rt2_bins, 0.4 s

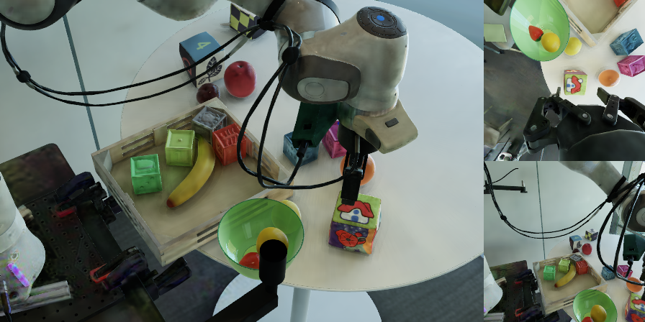R 564 -287 149, 1 0 -100, 74 68 1, 88. Camera 12 -795 1027, 36 56 -75, 84 -54 0

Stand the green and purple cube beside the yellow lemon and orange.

0 128 128 128 128 128 128 1
